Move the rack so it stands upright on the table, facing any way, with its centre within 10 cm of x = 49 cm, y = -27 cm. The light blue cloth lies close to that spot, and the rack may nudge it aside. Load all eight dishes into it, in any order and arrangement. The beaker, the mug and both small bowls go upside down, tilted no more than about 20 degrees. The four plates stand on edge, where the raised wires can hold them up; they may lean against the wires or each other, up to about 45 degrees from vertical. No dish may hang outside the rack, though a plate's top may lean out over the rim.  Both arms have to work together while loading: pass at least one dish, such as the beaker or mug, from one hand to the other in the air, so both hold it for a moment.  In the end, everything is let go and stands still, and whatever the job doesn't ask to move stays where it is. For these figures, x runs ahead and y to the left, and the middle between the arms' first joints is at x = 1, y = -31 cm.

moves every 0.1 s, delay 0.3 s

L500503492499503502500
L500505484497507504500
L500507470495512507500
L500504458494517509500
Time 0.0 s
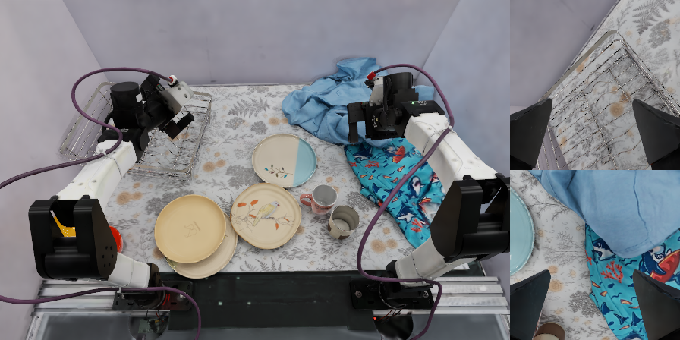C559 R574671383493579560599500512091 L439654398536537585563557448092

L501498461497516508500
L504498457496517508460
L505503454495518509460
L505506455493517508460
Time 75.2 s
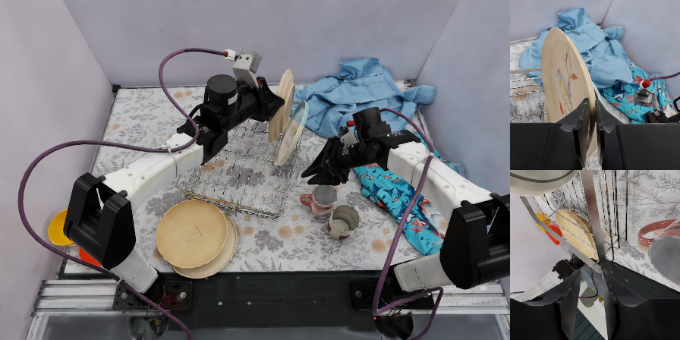C559 R529670348430568520561572466024 L514636385569514571569460440007

L501504502
L502503501
L501502501
hold
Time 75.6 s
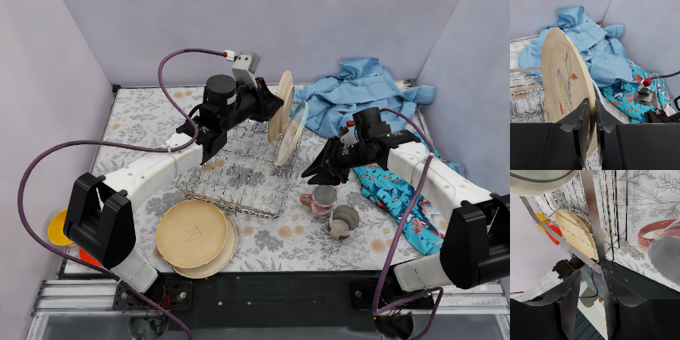C559 R529670348430568520561572466024 L513637385570515570569459440007

hold
hold
hold
hold
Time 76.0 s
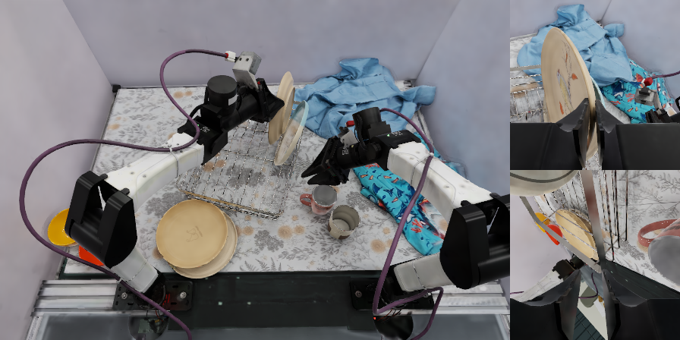C559 R529670348430568520561572466024 L514638386570515570569459440007

L498509500499499499494
L496517501
L494525502
L492527503499500499494
L492524504500500497494
L493520503501500496494
L494518503502501496494
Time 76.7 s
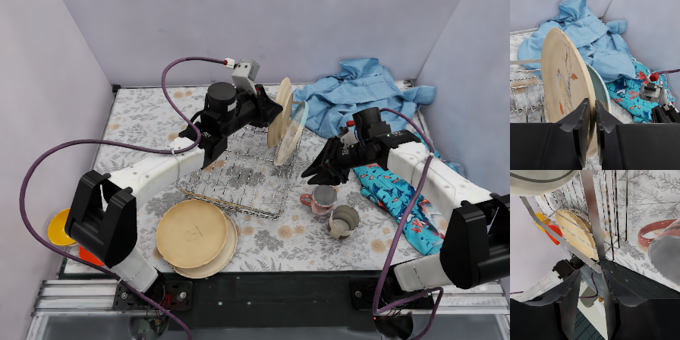C559 R529670348430568520561572466024 L512644385569516570569458441007

L495514502502501496494
L497507502502501496494
L498505502502501497494
L498503501502501497494
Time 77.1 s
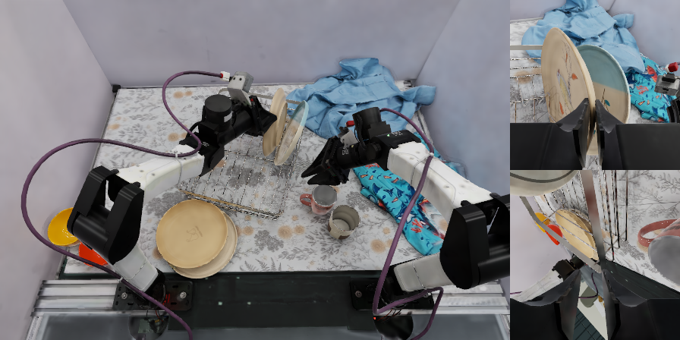C559 R529670348430568520561572466024 L509653386569517570569456443007

L498504501502501497494
L498506501
L498508501
L498508501
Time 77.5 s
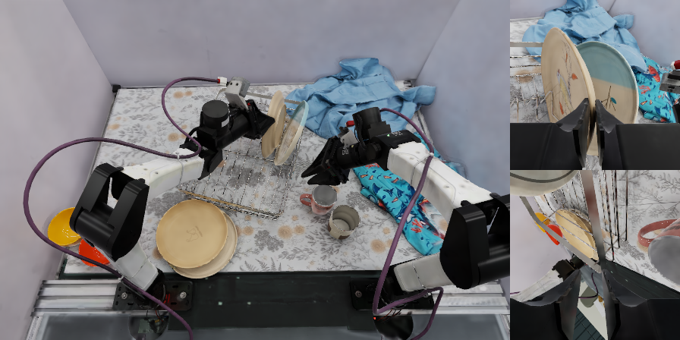C559 R529670348430568520561572466024 L508656387570514570567454442007

L497507500500500498494
L498505501
L498503501
L499503501
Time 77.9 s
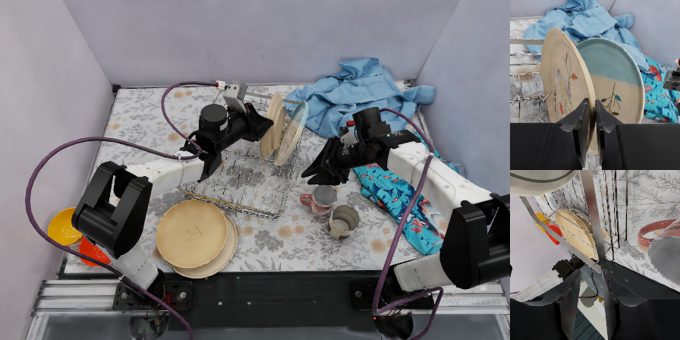C559 R529670348430568520561572466024 L507659387570513570567454442007

L499504500
L499504500
L499504500
L499504501
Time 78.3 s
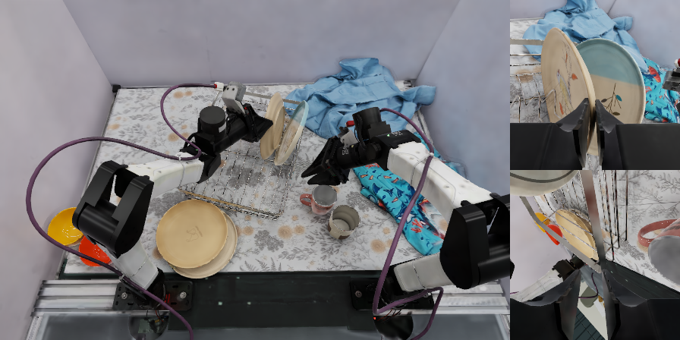C559 R529670348430568520561572466024 L507659387570511570566453441007

L500504500
L500503500
L500504500
L500504500
L500503500
L500504500
L500503500
L499506499498500502519
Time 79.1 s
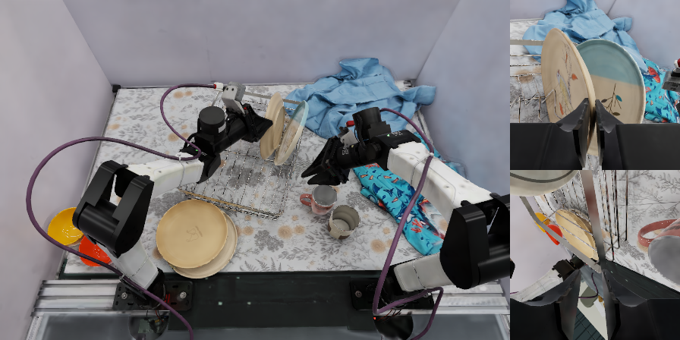C559 R529670348430568520561572466024 L507659387570511570566453441007

L499509499497500502519
L499509499497500502518
L499514498495500503500
L489508494494500504500
L480501490493500504500
L471494485493500508500
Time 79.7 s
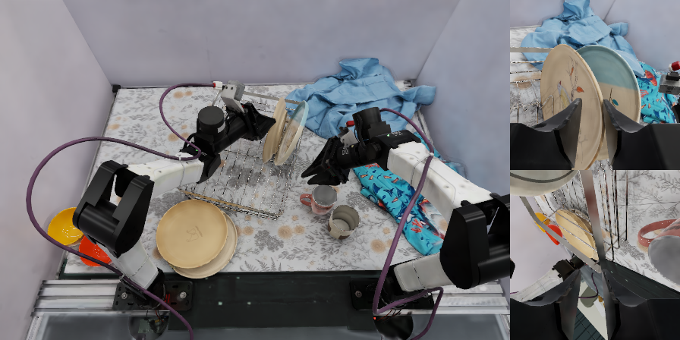C559 R529670348430568520561572466024 L507656387571507570565454439025

L465489480493500511500
L470496471492501520500
L478511465490503527500
L482527457488503534500
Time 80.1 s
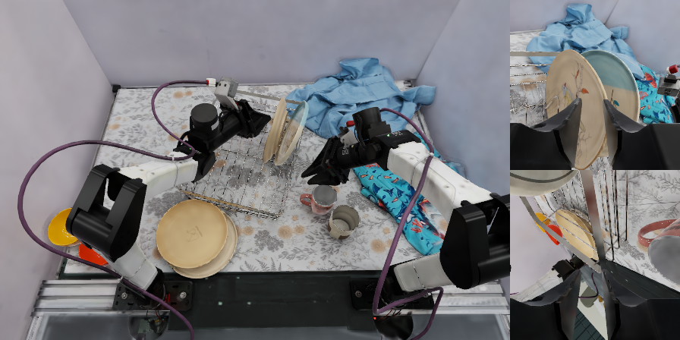C559 R529670348430568520561572466024 L501649387569505572566455440025

L482534453488502537500
L482537446488502537500
L480537443489501537500
L479533455490500531500
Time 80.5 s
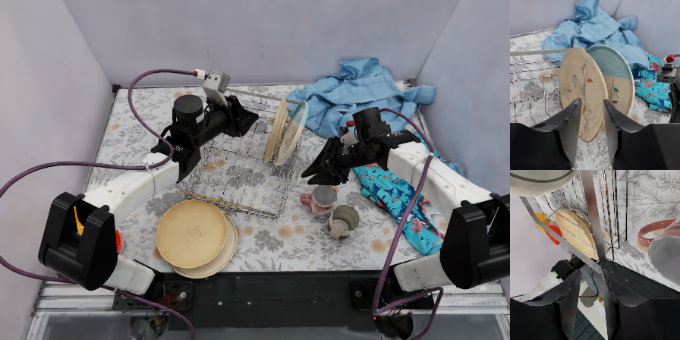C559 R529670348430568520561572466024 L495646379568519571573468439025

L477534456491499530500
L475535455491499531500
L476532456492499529500
L475532451492500529500
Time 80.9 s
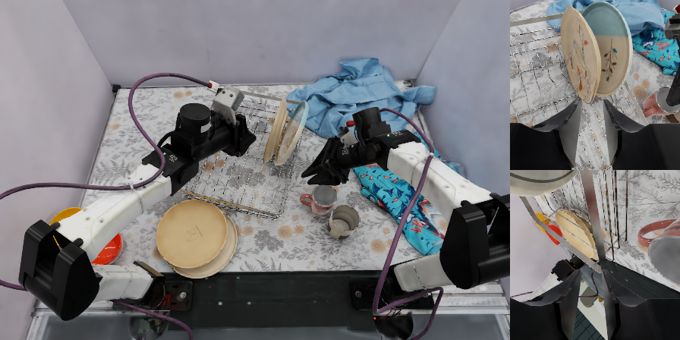C559 R529670348430568520561572466024 L494649367563535569577483438025

L471534451492499530500
L471536453492498530500
L468540450492498531500
L464543450492498533500
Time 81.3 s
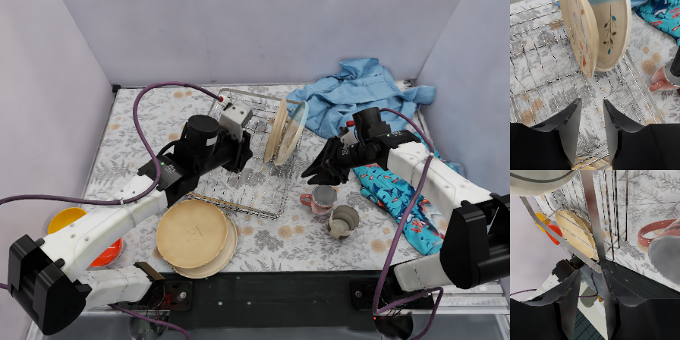C559 R529670348430568520561572466024 L492652357557546568578496438025

L463543452492498532500
L461544451492498534500
L459544452493497535500
L458542453493496534500
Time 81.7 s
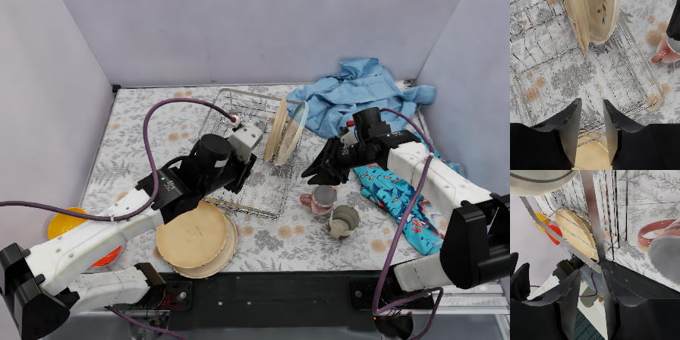C559 R529670348430568520561572466024 L490656343548557567576511436025

L455542453494495534500
L452541455495494534500
L452540457496495534500
L451541458496495535500
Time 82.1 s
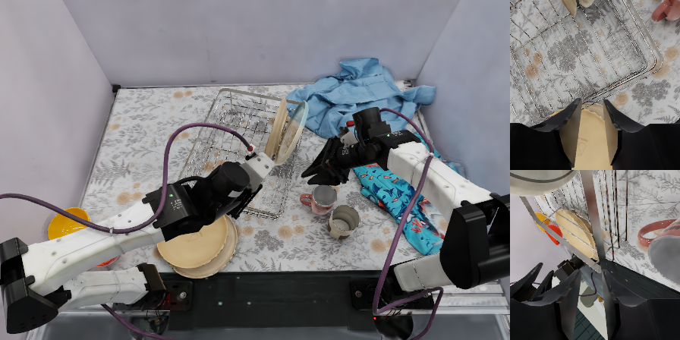C559 R529670348430568520561572466024 L488663330538567564571524434025

L450540459498494536500
L449537461499494535500
L448535462500495536500
L446531466502495535500
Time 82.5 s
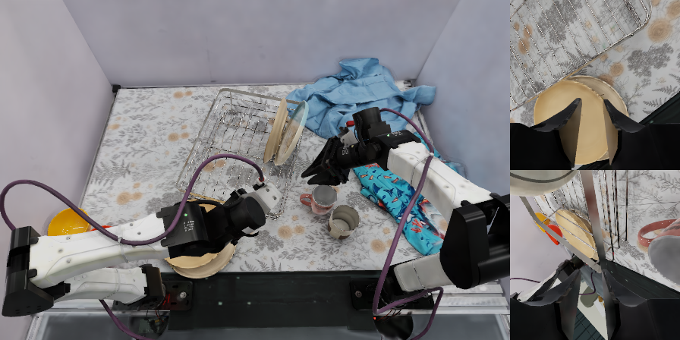C559 R529670348430568520561572466024 L486671317526575562564534432025

L447527470503495534500
L449518481504495529500
L451511487505495527500
L454506491506496525500
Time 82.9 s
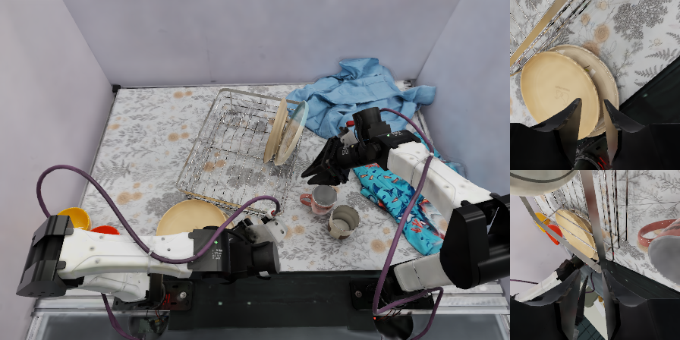C559 R529670348430568520561572466024 L483681306512580559557543430025

L456506491506498525500
L458504492506499525500
L459501496505499523500
L459498498505499522500
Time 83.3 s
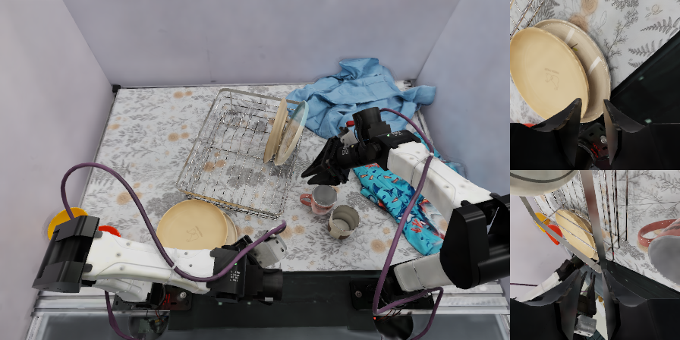C559 R529670348430568520561572466024 L480687298501581558553549431025

L459497498505500522500
L459497497505500522500
L459497497504500523500
L459496499504500523500
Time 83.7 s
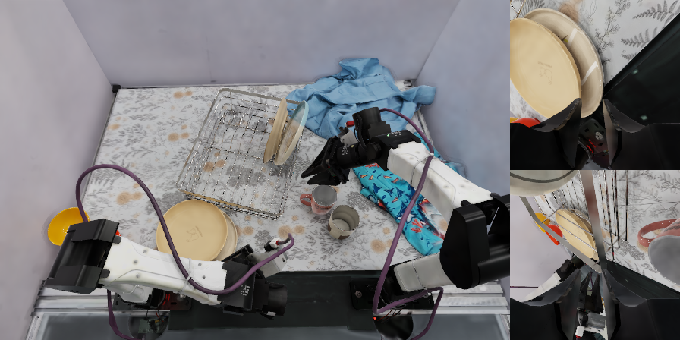C559 R529670348430568520561572466024 L479690295498581559551551431025

L460493502504500521500
L462491504505500520500
L462490506505500519500
L462490506505500519500
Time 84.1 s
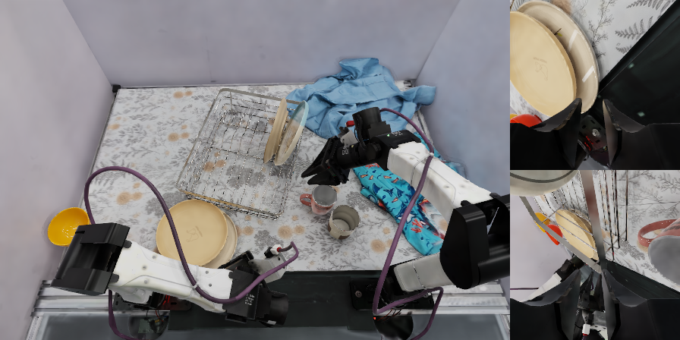C559 R529670348430568520561572466024 L478692293495581559549553431025

L462489506505500519500
L464489506505500519500
L467490507504500517500
L472490507504500515500
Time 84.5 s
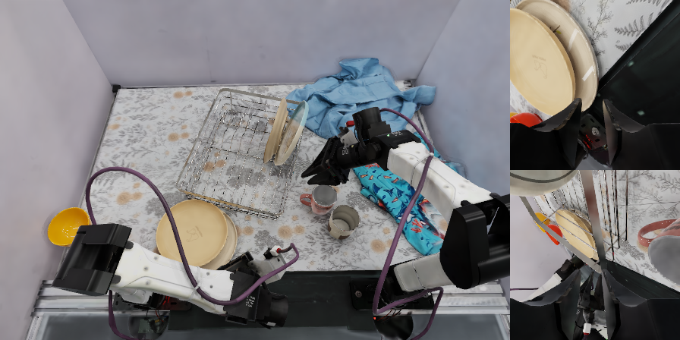C559 R529670348430568520561572466024 L477692293493580559548555431025

L477490506503500512500
L482490505502500509500
L487492504502500507500
L491494503502500505500
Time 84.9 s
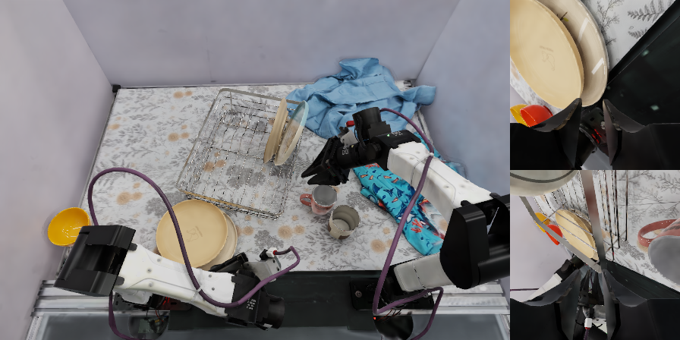C559 R529670348430568520561572466024 L472691293486578560543560432025

L495496502501501503500
L498497502
L501499501
L502499501
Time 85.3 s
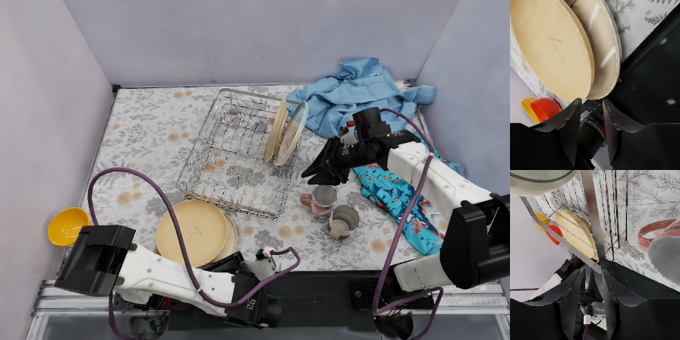C559 R529670348430568520561572466024 L469690294481577561540563433025

L502499501
L502499501
L502500501
L502500500
L502500500
L502500500
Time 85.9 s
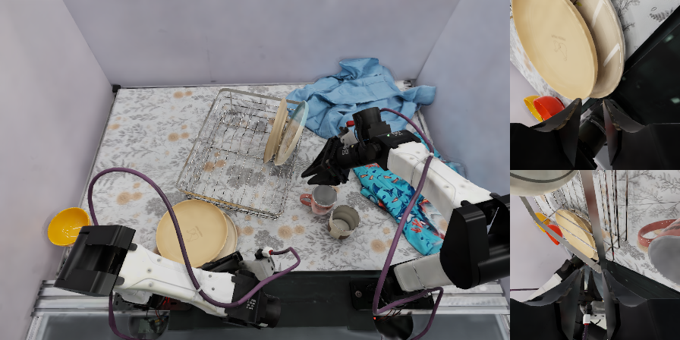C559 R529670348430568520561572466024 L468689294481576562539564433025

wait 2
L500509505501500498500
L498518510
L494525515
L493527517
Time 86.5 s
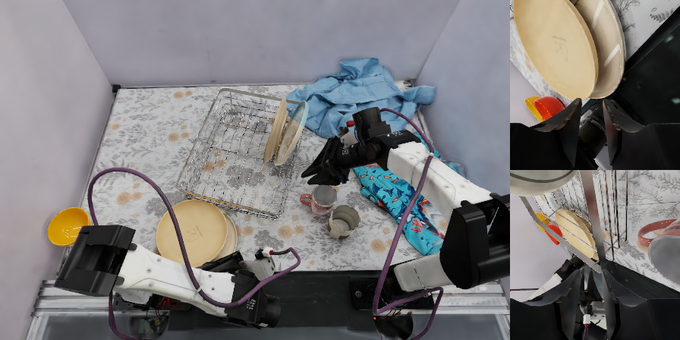C559 R529670348430568520561572466024 L468689294481576562538564433025

L498520513
L501517511501500498500
L502515509
L500514509
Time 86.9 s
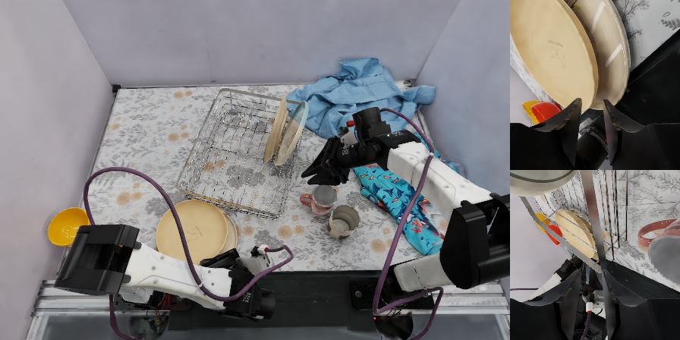C559 R529670348430568520561572466024 L465696298480575563538565434025

L497514509
L499510506
L499509506
L499509505
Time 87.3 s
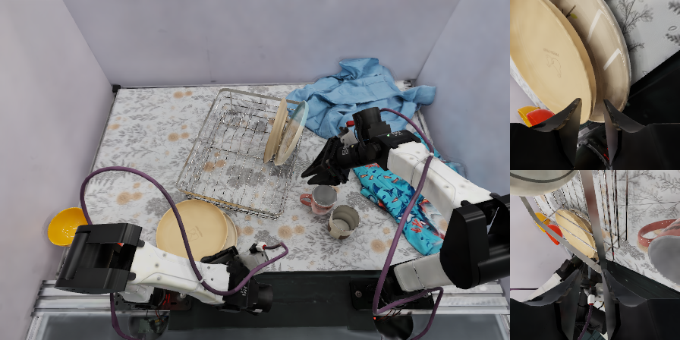C559 R529670348430568520561572466024 L465700301481575563539564434025

L497510506
L496510507
L497509506
L498507504
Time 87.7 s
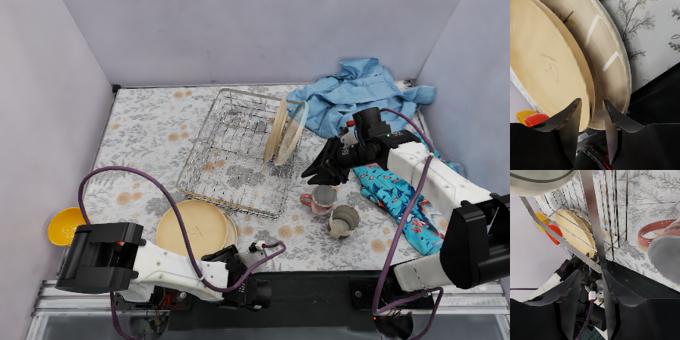C559 R529670348430568520561572466024 L464702302482576563539564434025

L499505502
L499505501
L499505501
L499505500499499500475
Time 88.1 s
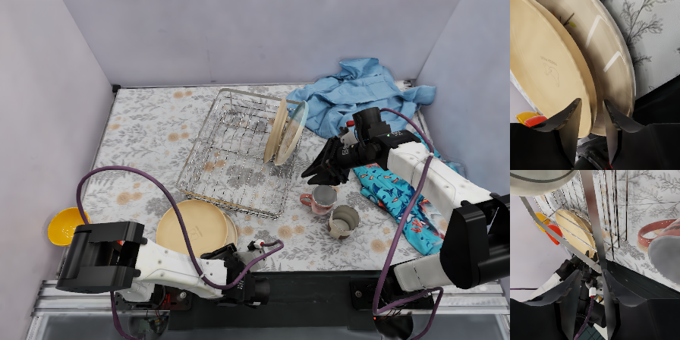C559 R529670348430568520561572466024 L464703303482575564539565434025

L499505500499499500475
L499504499499499500484
L498503499499500501495
L498502499499500501495
